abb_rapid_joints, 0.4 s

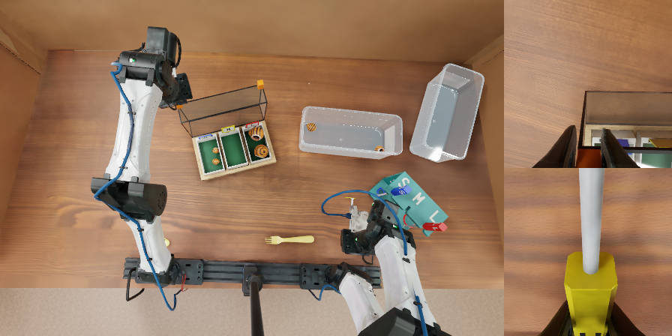R joints -23 70 25 -54 3 -21, 95 -303 21, -17 1 -99, -6 -100 0, 18. L joints -5 131 138 -82 -6 -20, 491 231 188, 25 8 -96, 29 -96 -1, 16. Camera 156 9 862, 20 0 -98, 4 -100 0
T_ROB_R: MoveAbsJ [-23.4,70.5,25.4,-53.8,3.2,-20.7], vmax, fine, tool0;
T_ROB_R: g_MoveTo 17.7;
T_ROB_L: MoveAbsJ [-5.4,130.7,137.9,-81.8,-5.8,-19.6], vmax, fine, tool0;
T_ROB_L: g_MoveTo 16.0;

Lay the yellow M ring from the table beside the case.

T_ROB_R: MoveAbsJ [-19.0,64.0,37.5,-70.6,3.1,-20.4], vmax, fine, tool0;
T_ROB_R: g_MoveTo 3.0;
T_ROB_L: MoveAbsJ [-5.8,131.0,138.0,-82.8,-5.2,-19.1], vmax, fine, tool0;
T_ROB_L: g_MoveTo 10.8;
